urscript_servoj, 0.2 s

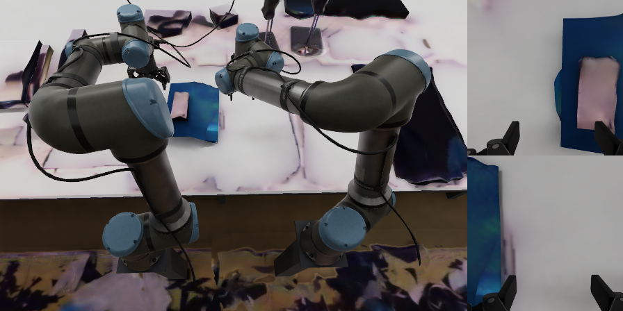R joints -54 -113 -93 -64 92 34, 572 -52 116, -1 0 -100, 3 -100 0, 87. L joints -78 -104 -97 -71 91 15, 580 304 173, -1 0 -100, -4 -100 0, 88. Camera -178 19 970, 49 -3 -87, -3 -100 2
servoj([-0.9376, -1.9760, -1.6311, -1.1235, 1.5977, 0.5934]) # right
rq_move(1) # right
servoj([-1.3565, -1.8179, -1.6862, -1.2334, 1.5942, 0.2556]) # left
rq_move(0) # left

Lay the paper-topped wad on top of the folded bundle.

halt
